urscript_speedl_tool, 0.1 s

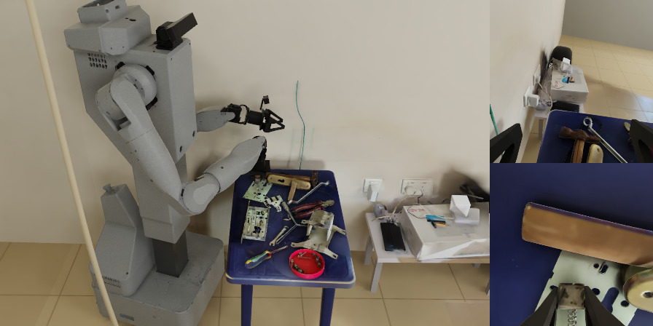R 58 1279 1740, -1 98 22, 100 0 3, 23. L 156 1031 1809, 98 21 -4, 0 -19 -98, 89. Camera 1302, 0 56 83, 100 0 0

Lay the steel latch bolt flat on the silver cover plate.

speedl(in_tool([-0.007, -0.003, 0.013, 0.00, 0.00, 0.00]), a=5) # right
rq_move(255) # right
speedl(in_tool([0.000, 0.000, 0.000, 0.00, 0.00, 0.00]), a=5) # left
rq_move(3) # left
